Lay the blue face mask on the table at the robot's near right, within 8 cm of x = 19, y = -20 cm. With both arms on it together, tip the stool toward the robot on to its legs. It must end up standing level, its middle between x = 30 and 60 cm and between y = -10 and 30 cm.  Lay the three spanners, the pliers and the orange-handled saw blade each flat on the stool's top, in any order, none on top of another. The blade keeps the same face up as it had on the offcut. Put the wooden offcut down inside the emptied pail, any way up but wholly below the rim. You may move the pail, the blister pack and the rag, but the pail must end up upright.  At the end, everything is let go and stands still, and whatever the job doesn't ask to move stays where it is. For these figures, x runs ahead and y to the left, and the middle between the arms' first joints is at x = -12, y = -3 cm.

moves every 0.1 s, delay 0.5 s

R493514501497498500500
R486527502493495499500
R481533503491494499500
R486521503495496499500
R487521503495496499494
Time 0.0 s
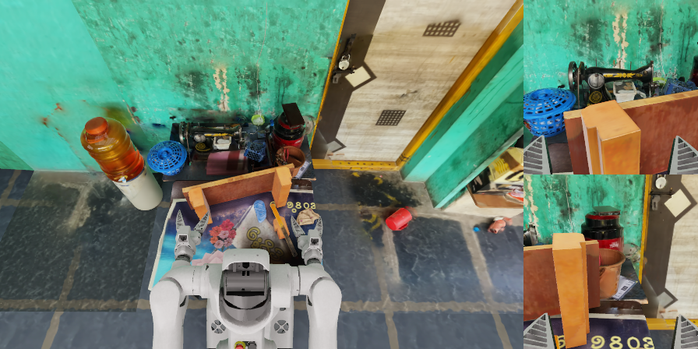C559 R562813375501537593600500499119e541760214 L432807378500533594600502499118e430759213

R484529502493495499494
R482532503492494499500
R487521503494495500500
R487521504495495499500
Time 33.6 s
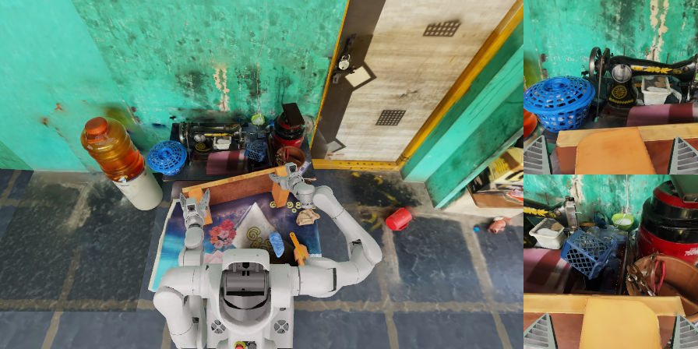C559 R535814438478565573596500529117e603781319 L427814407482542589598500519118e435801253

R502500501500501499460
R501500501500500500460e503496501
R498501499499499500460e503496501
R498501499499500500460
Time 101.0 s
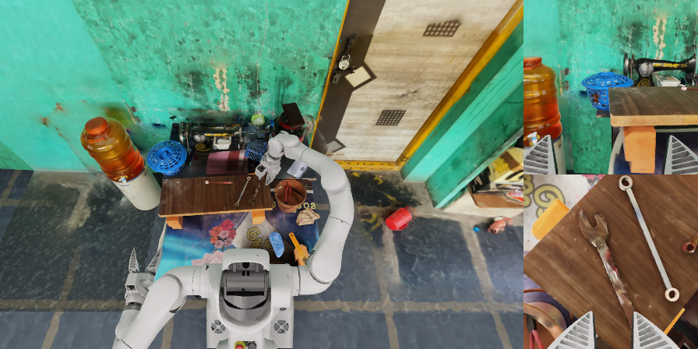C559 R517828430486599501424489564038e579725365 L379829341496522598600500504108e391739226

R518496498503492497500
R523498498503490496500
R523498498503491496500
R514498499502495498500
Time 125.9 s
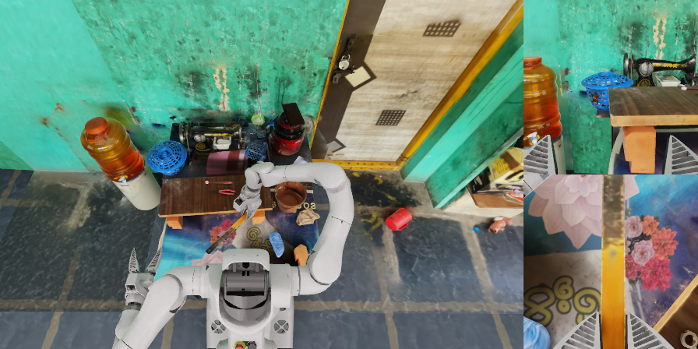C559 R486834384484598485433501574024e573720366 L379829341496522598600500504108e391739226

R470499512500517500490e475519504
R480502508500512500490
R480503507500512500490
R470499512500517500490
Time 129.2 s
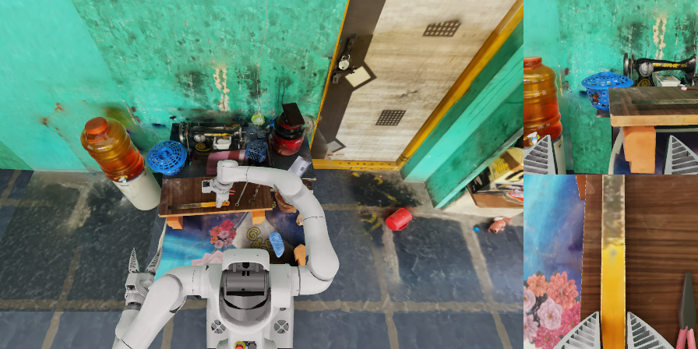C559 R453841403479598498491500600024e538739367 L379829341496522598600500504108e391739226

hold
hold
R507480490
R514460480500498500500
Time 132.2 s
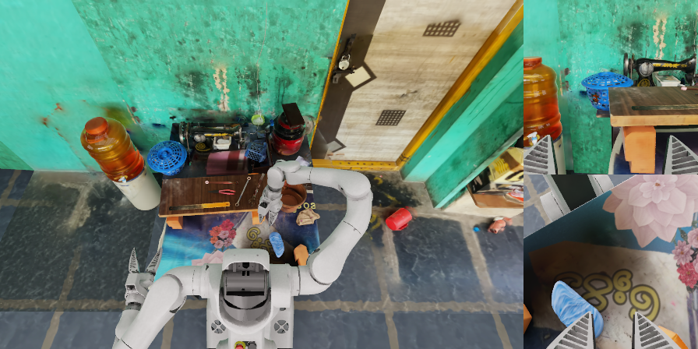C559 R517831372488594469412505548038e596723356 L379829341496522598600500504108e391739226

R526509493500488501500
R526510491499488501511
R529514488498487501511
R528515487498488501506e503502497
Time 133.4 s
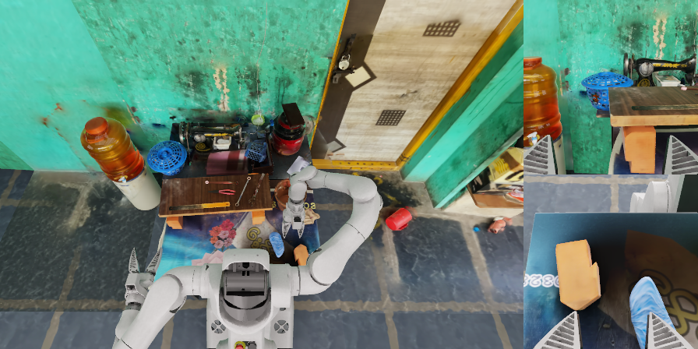C559 R550845361502593464400501496067e603724350 L379829341496522598600500504108e391739226

R508505495499497500500
R506504496500497500500
R505503497
R504502496499498501500
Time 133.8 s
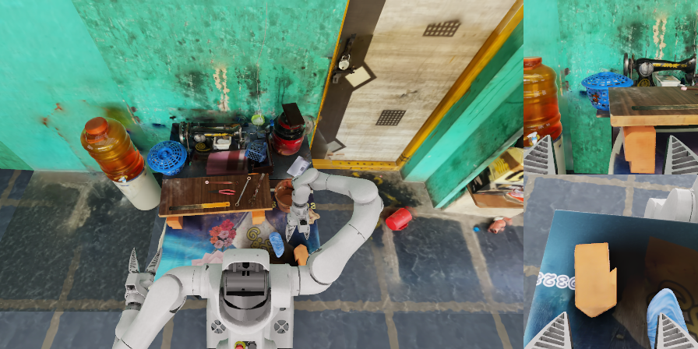C559 R557848358506593463401500485086e604727349 L379829341496522598600500504108e391739226

R504503497499497501500
R504503498
R504503498500498500500
R502502498
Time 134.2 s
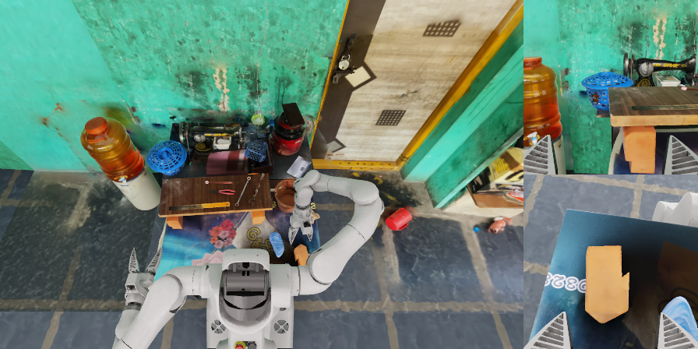C559 R560850356507593463402500482087e605728348 L379829341496522598600500504108e391739226

hold
hold
hold
hold
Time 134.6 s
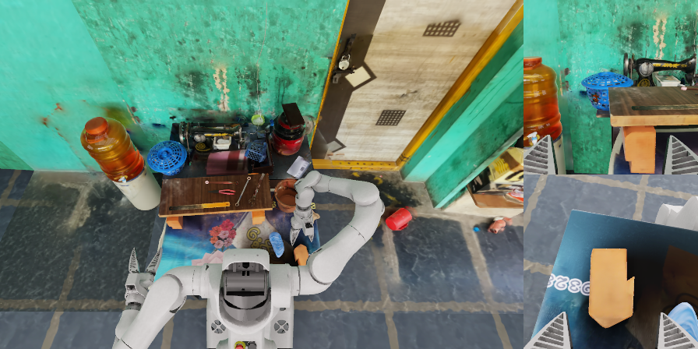C559 R562851356508593463402500479087e605729347 L379829341496522598600500504108e391739226

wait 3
R500514498
R501529497
R502536495
R502535492
R502534491
R502529491
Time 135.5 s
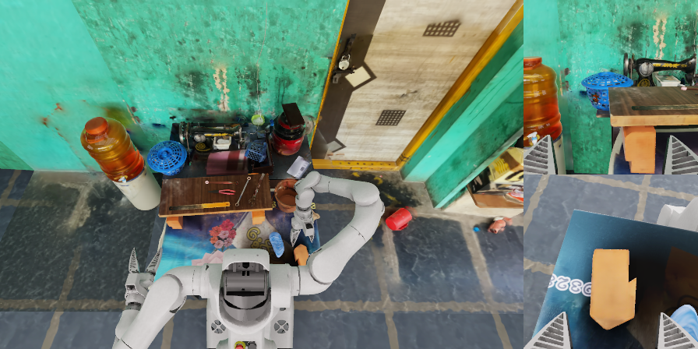C559 R562853355508593463403499478087e605731347 L379829341496522598600500504108e391739226

R502525491e500519495
R501514495e501513496
R503506496
R502501501500501500494
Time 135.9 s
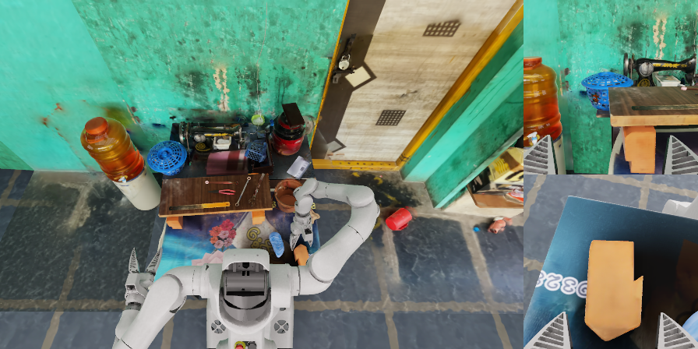C559 R562865353508593463403499478087e604738348 L379829341496522598600500504108e391739226

R501501503500500500494
R501501502500500499488
R500500500500500500488
R500500500500500500488
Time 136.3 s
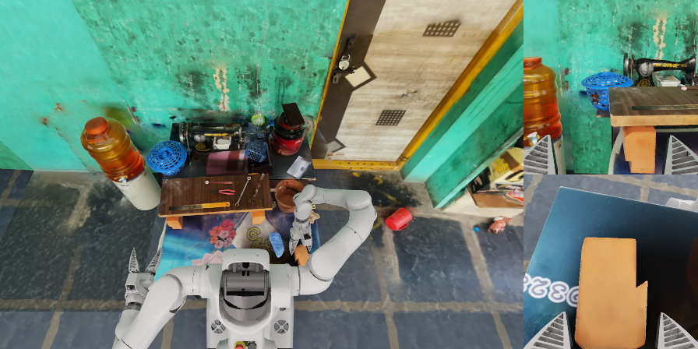C559 R562873349508592462403499478087e604743347 L379829341496522598600500504108e391739226

R500500500500500500488
R500500500500500500494
R500500500500500500494
R500491500500500500494
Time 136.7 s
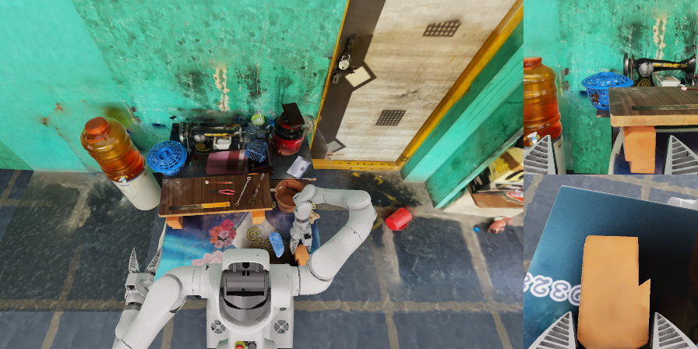C559 R563873350508592462402499478074e604744347 L379829341496522598600500504108e391739226

R500482501500500500504
R500468504
R500458507
R500454512
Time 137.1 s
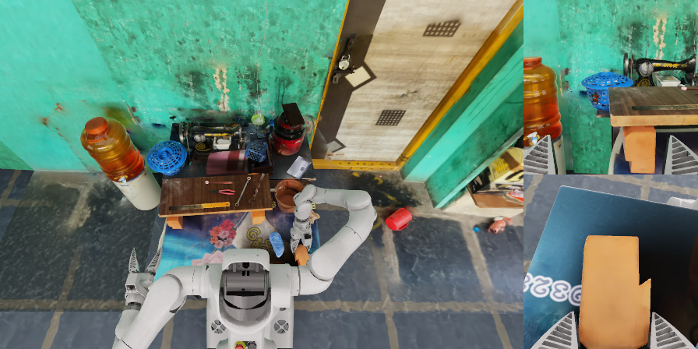C559 R563873350508592462402499478071e604743347 L379829341496522598600500504108e391739226

R500453513
R500452513
R500452513
R501471509
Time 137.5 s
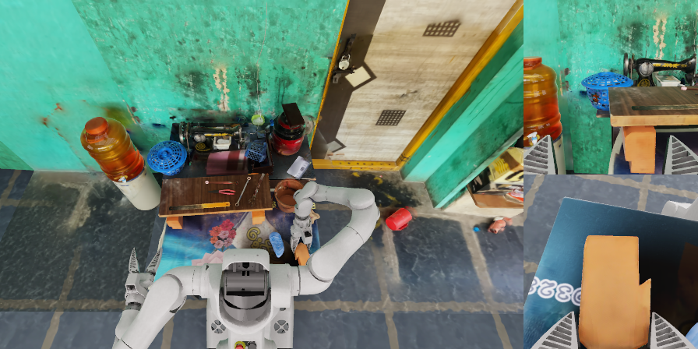C559 R562862351508592462402499478071e606737346 L379829341496522598600500504108e391739226

R502489505
R502498499
R501499498
R501499498
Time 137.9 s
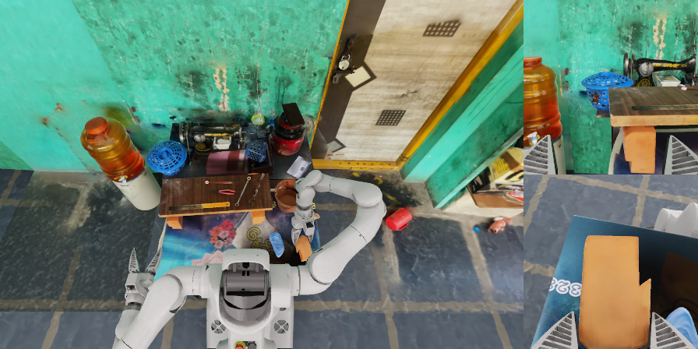C559 R561843355507592462402499479071e607728346 L379829341496522598600500504108e391739226

R501499498
hold
hold
hold
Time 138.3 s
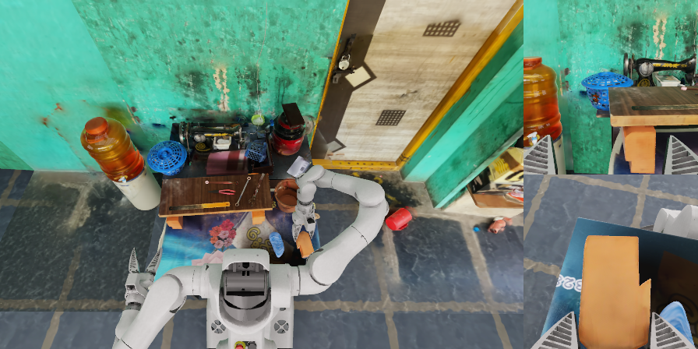C559 R562841357507592463402499478071e607725346 L379829341496522598600500504108e391739226

hold
R497494514506500501500
R495488528511500503500
R494486533513500503500
R492486533513501503500
R491484536514501504500
R492485534513500504500
R493485533513500504500
R492484535514501504500
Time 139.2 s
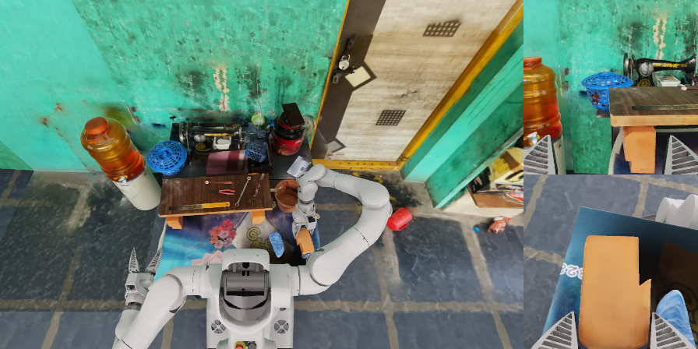C559 R561837364506596473403500477071e609723343 L379829341496522598600500504108e391739226

R492485533512501504500
R492484533512500504500
R493483536514500504500
R493484533513501504500
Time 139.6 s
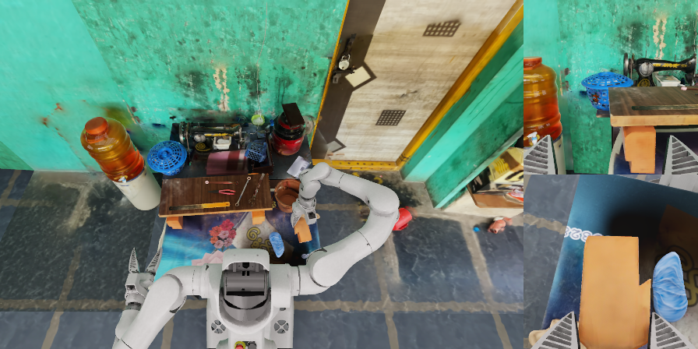C559 R558832376502599490403499476071e613721338 L379829341496522598600500504108e391739226

R493484533513501504500
R492483536514500504500
R492484532512500504500
R493484532512501504500
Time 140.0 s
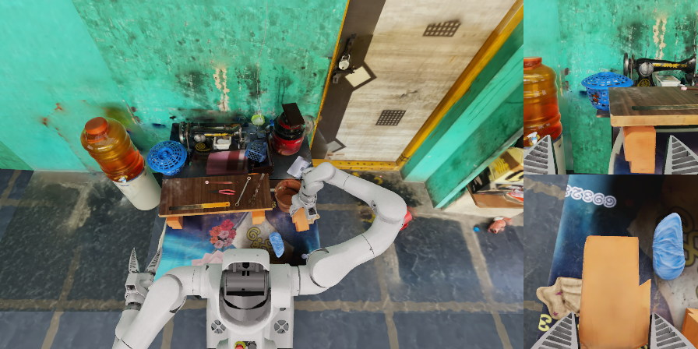C559 R556826389497600507403499475071e616722333 L379829341496522598600500504108e391739226

R493483535514501504500
R493484532513500504500
R493485531512500504500
R493484534513500504500
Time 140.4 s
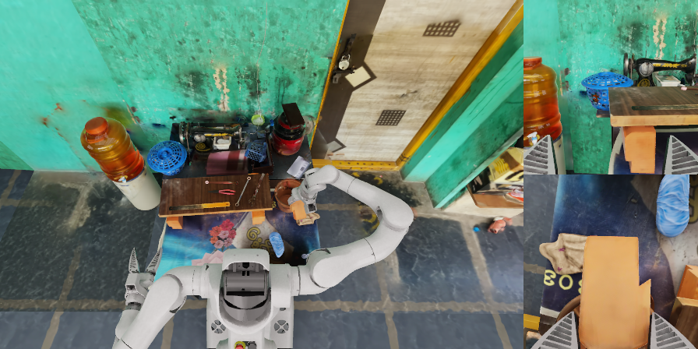C559 R553820401493597524403499475071e618723329 L379829341496522598600500504108e391739226

R493486531512500503500
R494504525510501503500
R494521524510500503500
R496521513505500503500
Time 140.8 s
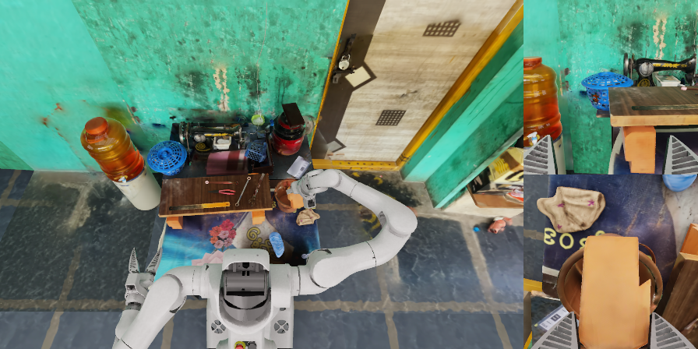C559 R551815412489591539403499474071e619725326 L379829341496522598600500504108e391739226

R498526502
R500531502
R500530500
R500531500
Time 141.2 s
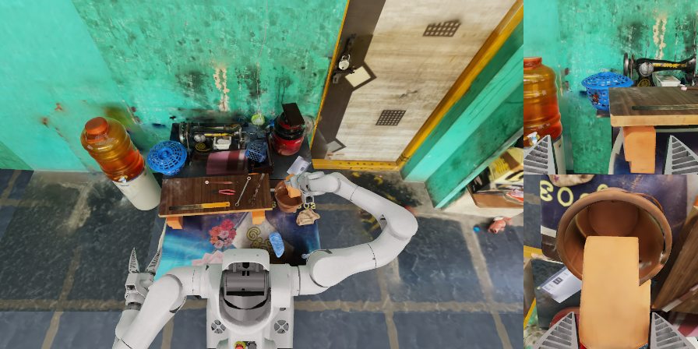C559 R549814426485582555404501474071e620728324 L379829341496522598600500504108e391739226

R501535501
R500531500
R500530500
R500531502
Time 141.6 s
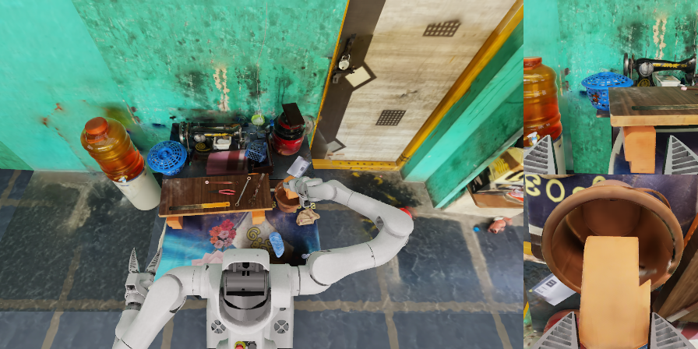C559 R548825426484582556404499474071e620733324 L379829341496522598600500504108e391739226

R500530500
R500518500
R500514501
R500514502
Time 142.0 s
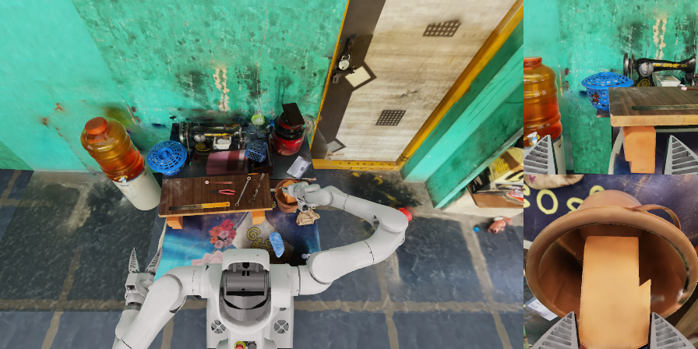C559 R548837426484581556404499474071e619736326 L379829341496522598600500504108e391739226

R500515501
R500512501
R500507502
R500506502
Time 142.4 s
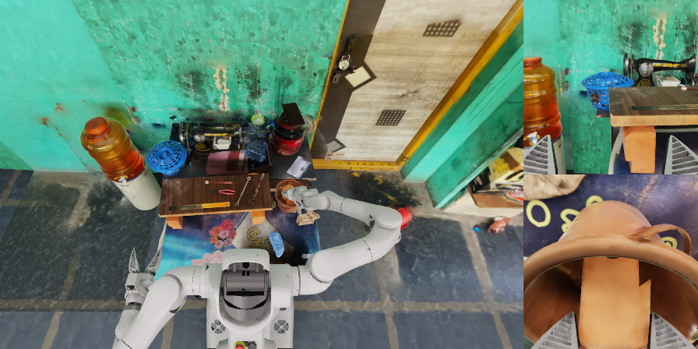C559 R548846426484582556403499474071e618739327 L379829341496522598600500504108e391739226

R500506502
R500506501
R500506501
R500506502
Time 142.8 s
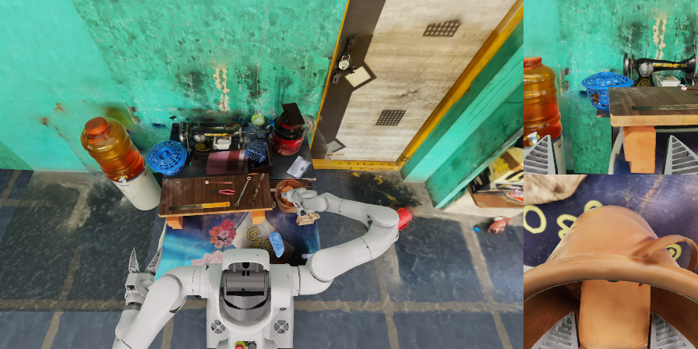C559 R548850426484582555403499474071e617740328 L379829341496522598600500504108e391739226

R501506502
R501504502
R500502502
R500500502
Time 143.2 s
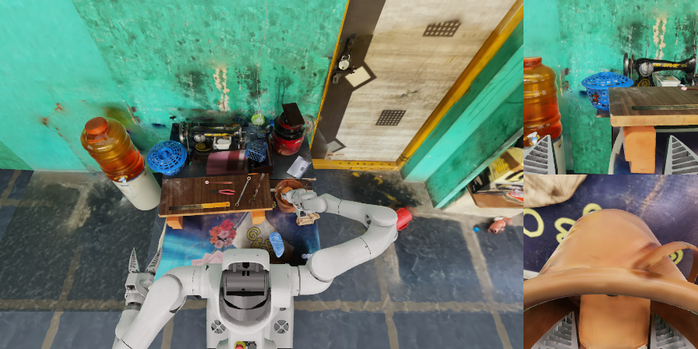C559 R548852426484582555403499474071e617741329 L379829341496522598600500504108e391739226

R500500502
R500500502
R501500502
hold
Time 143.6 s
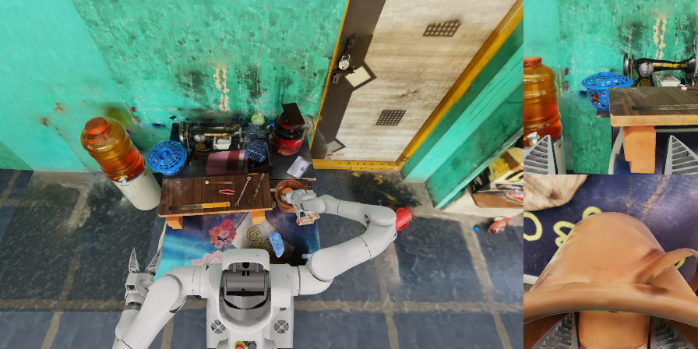C559 R548854426484582555403499474071e617742329 L379829341496522598600500504108e391739226

hold
hold
hold
R500500501500500500514
R500500500500500500512
